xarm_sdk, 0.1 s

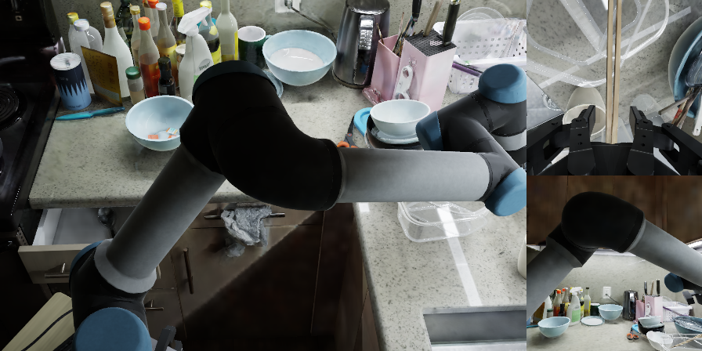R 655 -497 188, 20 -32 -93, 98 7 19, 40. Camera -271 -400 1013, 63 32 -71, 45 -89 0
arm.set_servo_cartesian([655.0, -497.4, 187.6, 168.2, 19.0, 90.0])
arm.set_gripper_position(403)

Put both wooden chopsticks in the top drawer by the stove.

arm.set_servo_cartesian([654.9, -497.5, 187.7, 168.1, 18.9, 90.0])
arm.set_gripper_position(4)
